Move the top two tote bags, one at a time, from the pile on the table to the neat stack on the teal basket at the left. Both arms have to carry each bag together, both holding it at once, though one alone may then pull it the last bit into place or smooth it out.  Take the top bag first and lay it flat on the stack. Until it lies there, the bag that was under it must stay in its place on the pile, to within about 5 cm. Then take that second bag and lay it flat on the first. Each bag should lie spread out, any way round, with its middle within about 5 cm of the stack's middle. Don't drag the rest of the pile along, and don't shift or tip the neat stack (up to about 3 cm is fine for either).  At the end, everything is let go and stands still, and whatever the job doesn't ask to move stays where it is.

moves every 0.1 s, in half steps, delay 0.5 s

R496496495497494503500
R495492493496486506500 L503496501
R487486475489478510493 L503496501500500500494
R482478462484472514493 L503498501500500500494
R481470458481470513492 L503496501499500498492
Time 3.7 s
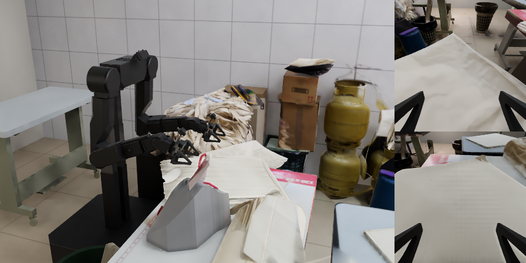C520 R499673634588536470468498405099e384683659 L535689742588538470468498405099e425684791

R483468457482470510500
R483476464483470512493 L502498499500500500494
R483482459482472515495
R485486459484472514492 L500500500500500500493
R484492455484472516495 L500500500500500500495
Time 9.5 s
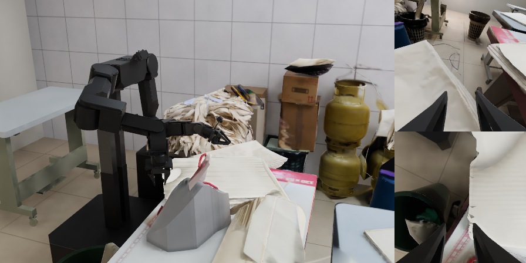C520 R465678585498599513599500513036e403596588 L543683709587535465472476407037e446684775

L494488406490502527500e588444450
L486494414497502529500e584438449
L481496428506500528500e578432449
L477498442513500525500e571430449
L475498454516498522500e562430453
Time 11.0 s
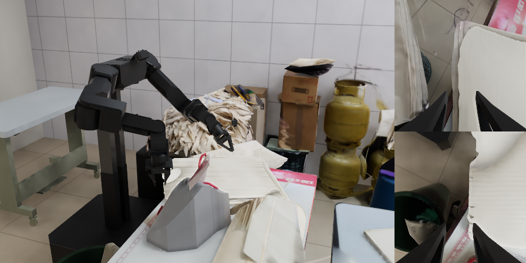C520 R465678585498599513599500513036e404596588 L543679675560578482511469406037e499646750

L484496480
L487496481
L492498488
L496498495
hold
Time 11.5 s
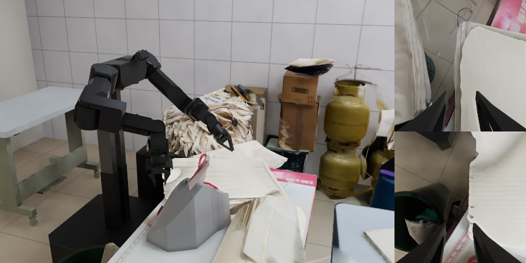C520 R465678585498599513599500513036e404596588 L542679675560578482511470405037e500644749

hold
L499506496500500500488
L499512496500500500488
L497518497501498502494
L496518501
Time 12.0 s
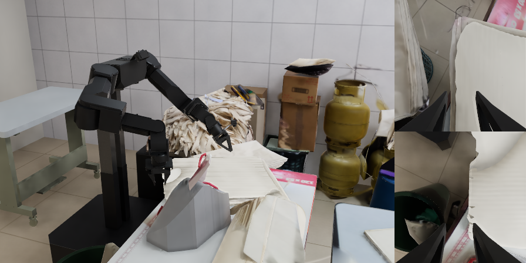C520 R465678585498599513599500513036e404596588 L541679673559578481510469405037e500644748

L497518499
L497520499
L496526501
L495528504
L496528506
L498526505
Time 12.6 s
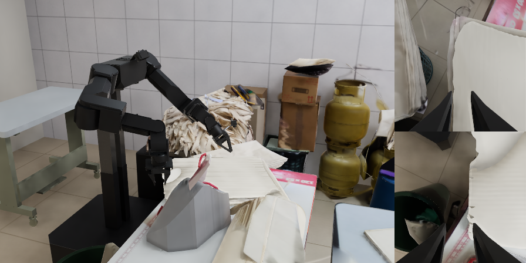C520 R465678585498599513599500513036e404596588 L541679671560578481510469405024e499644747

L496528506
L496528506
L496530506
L498530505
L496530506
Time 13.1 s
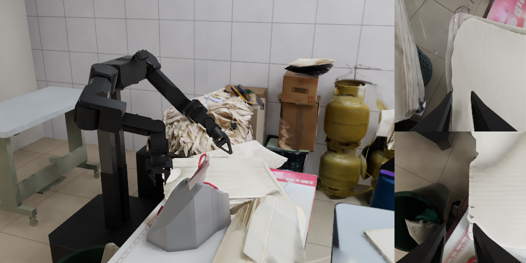C520 R465678585498599513599500513036e404596588 L541682671560578481510469405024e498646746

L496530506
L494532506
L500500500500500500500
L500500500
hold
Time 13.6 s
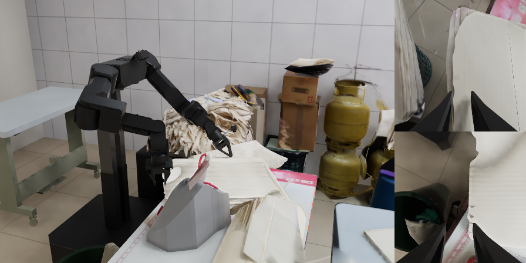C520 R465678585498599513599500513036e404596588 L541685670560578481510469405024e497647746

L496508501
L496500501
L497492503
L498492501500500500476
L498496501499500498476
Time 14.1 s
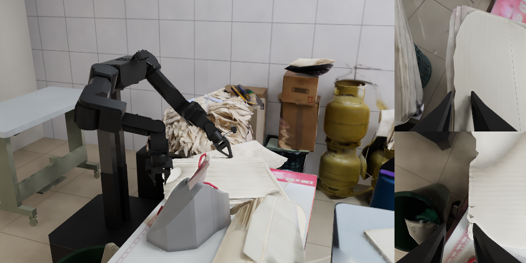C520 R465678585498599513599500513036e404596588 L541686670560577480510469406024e496648746

L499498498499500498488
L497500499500500500493
L497498499500500500493
L497500499498502501493
L489498500
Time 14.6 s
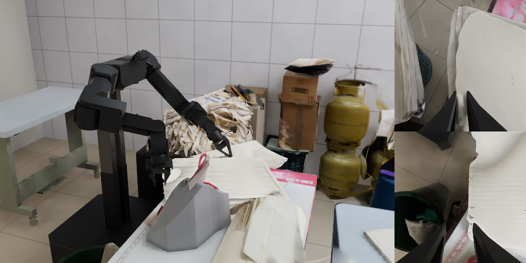C520 R465678585498599513599500513036e404596588 L541686671560578481510469405011e497648746

L485496501
L485494499
L485496501
L481500500
L478504499
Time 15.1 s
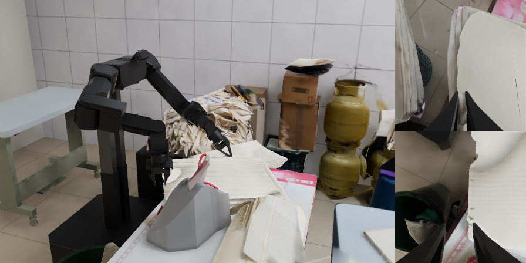C520 R465678585498599513599500513036e404596588 L541685670560578481510469406009e497648746

L480506498
L487504498
L490502497
L493504498
L493504498
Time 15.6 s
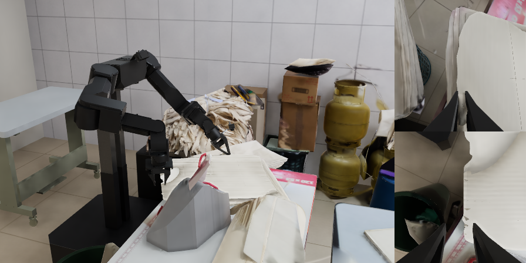C520 R465678585498599513599500513036e404596588 L539683670560577480510468406009e496648746

L493504498
L495504498
L497502499
hold
hold
hold
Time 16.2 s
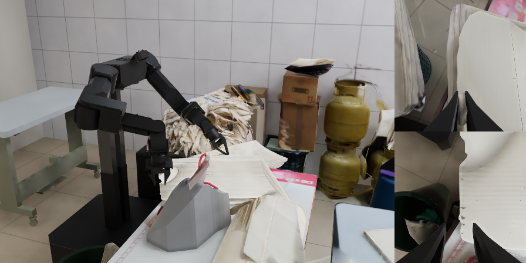C520 R465678585498599513599500513036e404596588 L537683670560577480510468406009e496649746

R499512498
R499522498
R497524499
R497520503
R498516501
R498516501
R496520501
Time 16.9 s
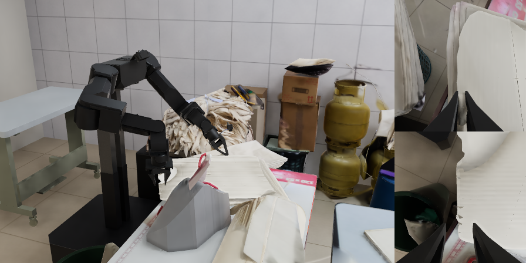C520 R465678584499599513599500513036e404597588 L537684670560577480510468406009e496649746

R496522501
R499520503
R499512503502500499464
R501506502502500499464
R498502501502500499478
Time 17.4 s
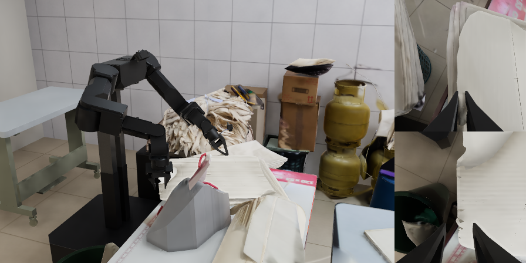C520 R465682584498599512599500513036e405598588 L537684670560577480509468406009e496649746

R498502501500500500492
R497502499500502500492
R498502501500500500492
hold
hold
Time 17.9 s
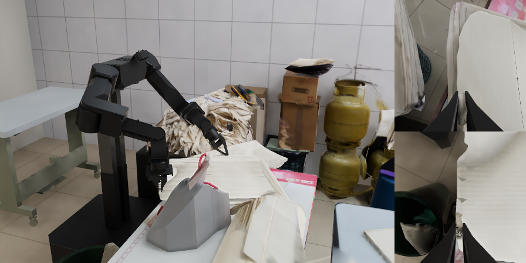C520 R465685584498599513599500514008e405599588 L537683670560577480509468406009e496649746

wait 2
R499496503500502500492 L502486499
R498494505 L503474497502502499493
R500486513502504499492 L512448492502504499493
R502480518502506499492 L519428489500506500493
R511470524501504497492 L530410489499506496493
R514466527501502497492 L532416495499506496493
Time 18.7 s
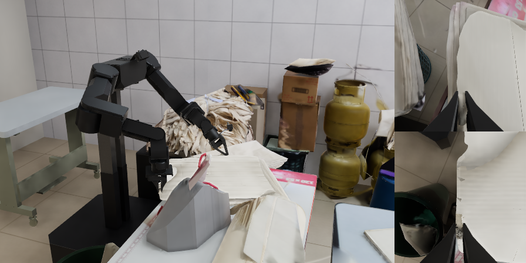C520 R465685584498599513599500514008e405600588 L536684670560578480510468406009e496648746

R518462534503500497492 L536420500
R522460537502500495492 L545418507501502496493
R523458541e506484500 L549416508
R529456547501498497492e513484502 L553418513500500494493
R529460553 L555434517
